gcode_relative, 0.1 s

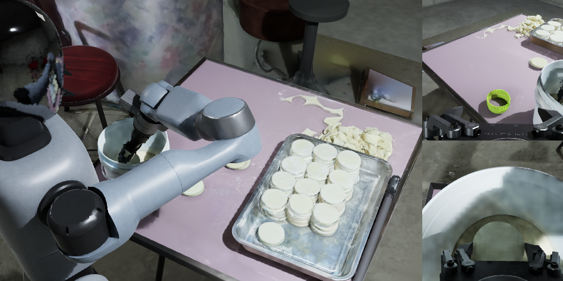R 327 221 93, -18 39 -90, 91 42 0, 73. L 302 441 248, 75 -33 -57, -40 -92 0, 103. Camera -224 -858 1243, 46 58 -67, 78 -63 0

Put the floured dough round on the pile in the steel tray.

T1 G91 G1 X0.6 Y-0.7 Z20.8 A-0.1 B-0.1 C0.1 S71.1
